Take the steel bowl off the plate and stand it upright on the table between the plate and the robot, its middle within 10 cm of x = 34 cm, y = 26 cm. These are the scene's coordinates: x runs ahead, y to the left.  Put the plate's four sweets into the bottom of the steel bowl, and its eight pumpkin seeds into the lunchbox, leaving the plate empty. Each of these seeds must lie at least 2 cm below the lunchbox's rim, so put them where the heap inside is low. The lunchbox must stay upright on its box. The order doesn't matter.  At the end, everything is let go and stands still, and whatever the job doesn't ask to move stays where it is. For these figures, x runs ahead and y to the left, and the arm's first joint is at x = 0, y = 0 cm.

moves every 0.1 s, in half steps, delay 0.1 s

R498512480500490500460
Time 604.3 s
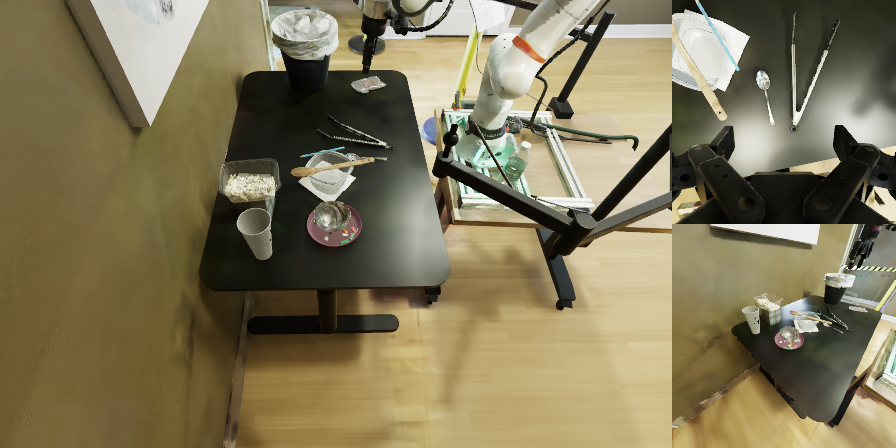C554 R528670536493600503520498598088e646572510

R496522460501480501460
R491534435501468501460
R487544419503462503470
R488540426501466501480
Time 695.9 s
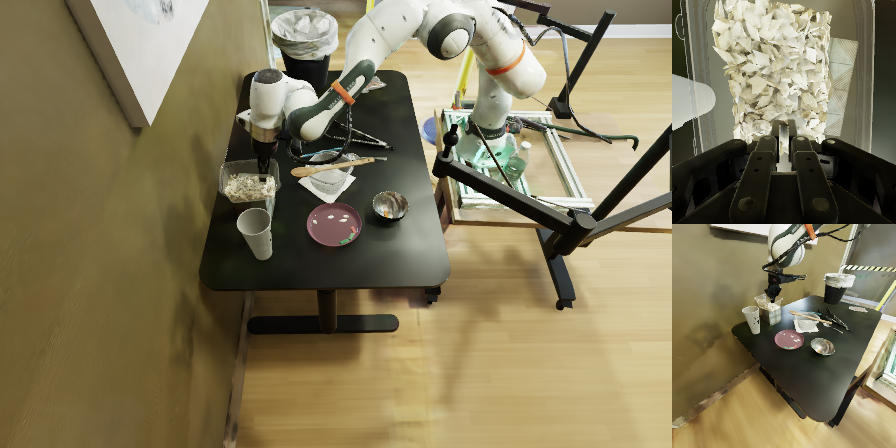C554 R444716454482598495490503599010e564611490

R492492488500494503490
R493486490499494501490
R493480490499494501490
R493478490
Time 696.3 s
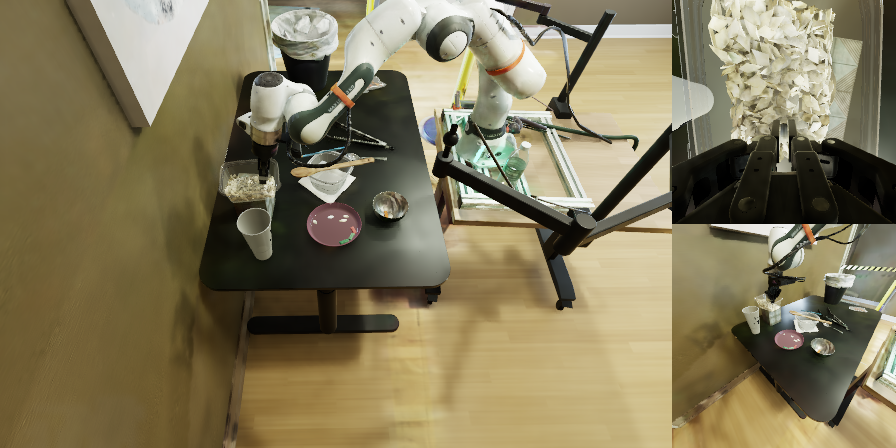C554 R444718454482598495490503599010e564612489

R493476490
R495478488
R497482491
R502486496
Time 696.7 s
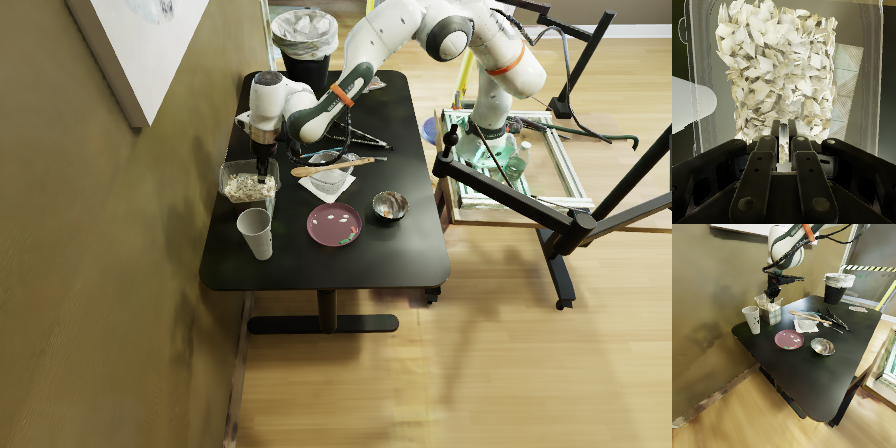C554 R443716453481598494488504599010e564612490

R504492499
R507496502
R507498502
R507498502
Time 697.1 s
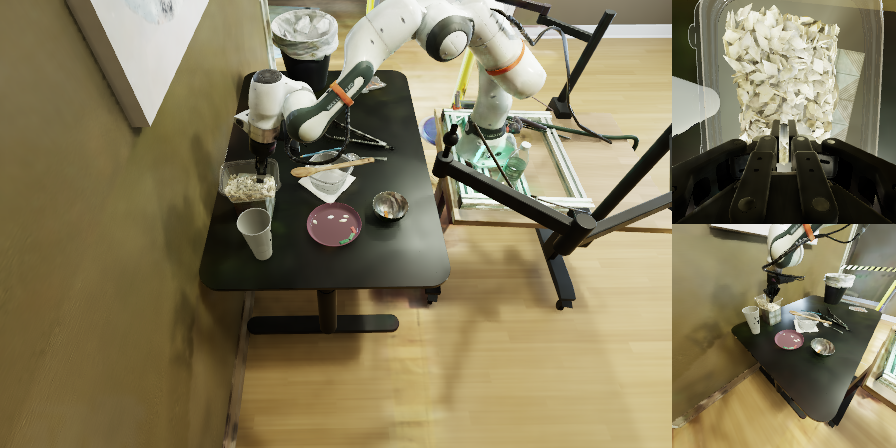C554 R443715453481598493487504599010e564612489

R506498500
R504496502
R503496500
R503496500
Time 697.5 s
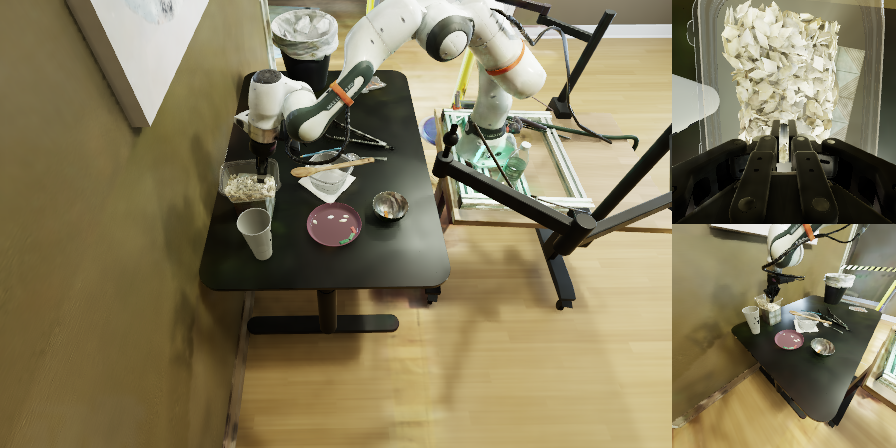C554 R443715453481598494487504599010e564612490

hold
hold
hold
hold
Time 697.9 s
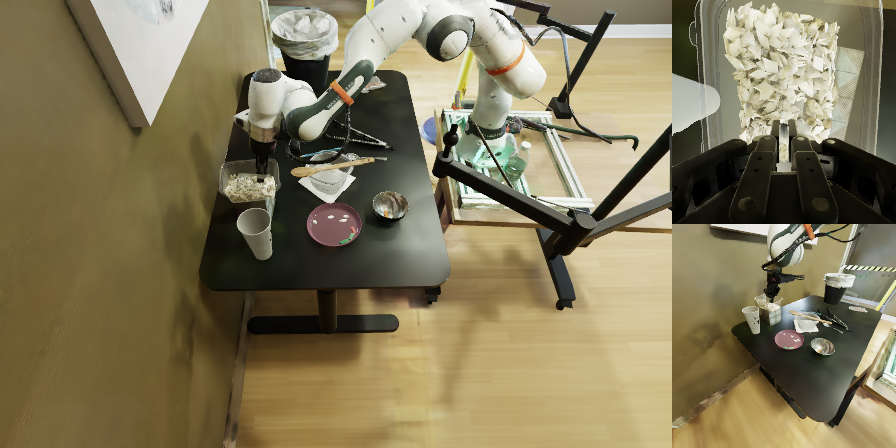C554 R443715453481598494487504599010e564612490

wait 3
R503502503501500499518
R503500503501500499518
R506478503501498499518
R510454505501496499509
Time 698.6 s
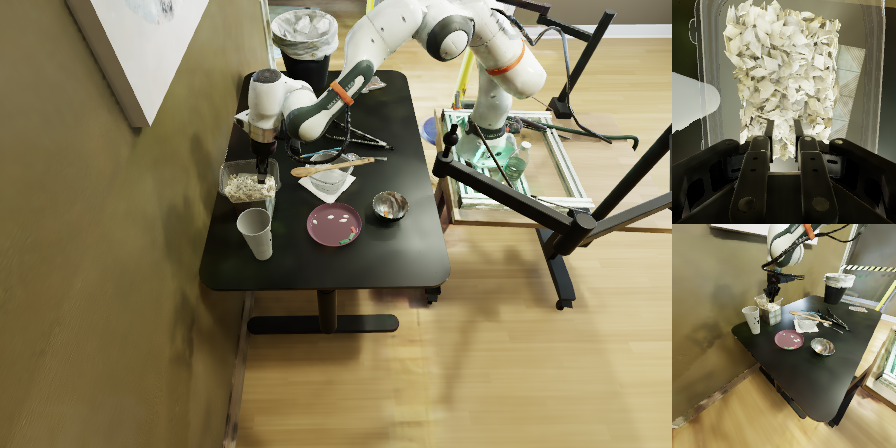C554 R444715453482598494487504599028e564611490

R530426502503492497500
R549404503504490496500
R575418501504488496500
R595440499504488496500
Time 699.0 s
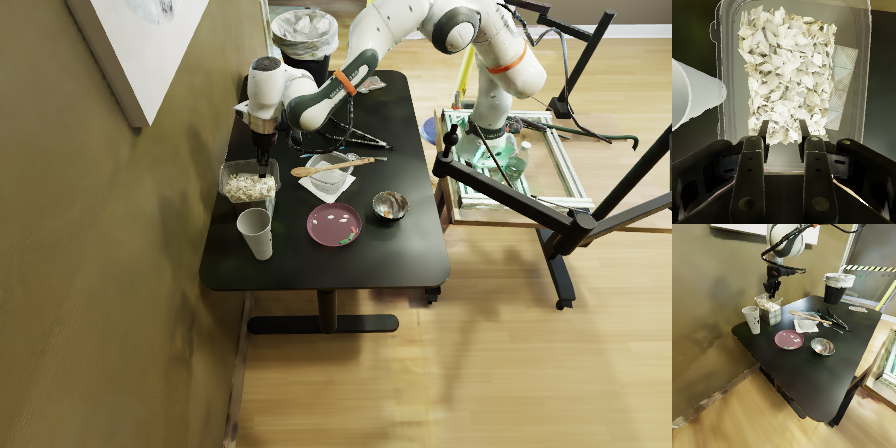C554 R446705452483598494485504599029e567606490

R603464499504488496500
R610490498504490496500
R609504497506490497500
R606514497506488500500
